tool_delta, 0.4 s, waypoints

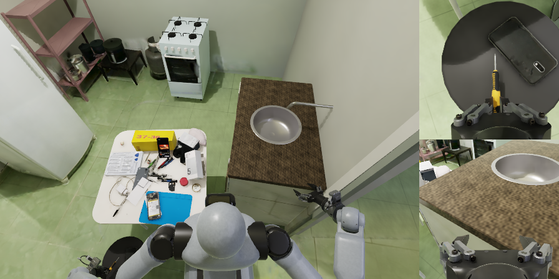R 463 1100 441, -31 60 74, 92 1 38, 90. L -683 1563 85, 9 98 16, 87 0 -49, 12. Camera 1328, -2 82 57, 100 3 0

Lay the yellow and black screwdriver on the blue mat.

L561533370494500531488
